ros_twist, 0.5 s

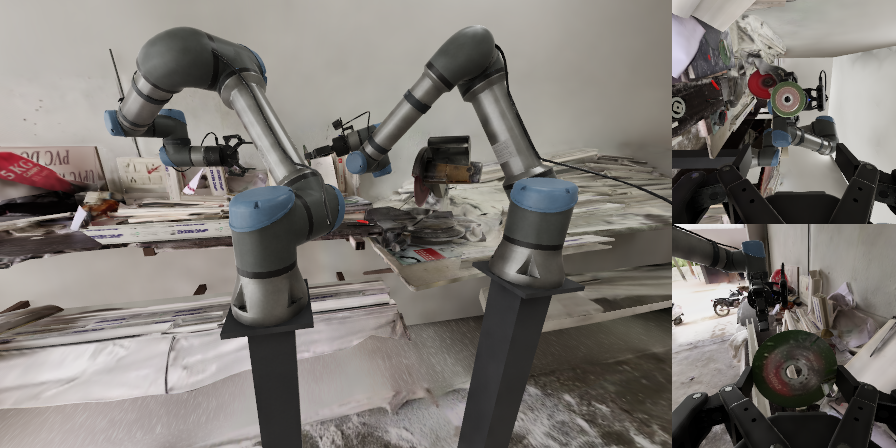R 541 185 286, 24 93 -29, 96 -26 -4, 85. L 532 379 293, -9 -100 0, 0 0 100, 87. Camera -453 258 312, 94 -18 -29, -19 -98 -1

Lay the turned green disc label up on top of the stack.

right_twist: {linear: {x: 0.074, y: -0.198, z: -0.076}, angular: {x: -0.92, y: 0.48, z: -0.59}}
right_gripper: {position: 0.076}
left_twist: {linear: {x: 0.001, y: 0.018, z: 0.002}, angular: {x: 0.00, y: 0.00, z: 0.00}}
left_gripper: {position: 0.088}
